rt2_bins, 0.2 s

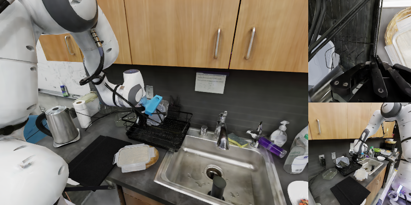R 560 7 295, 17 -2 -99, -98 5 -17, 6. Camera -61 -336 808, 81 36 -46, 38 -93 -6

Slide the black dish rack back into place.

0 135 128 121 128 128 128 255
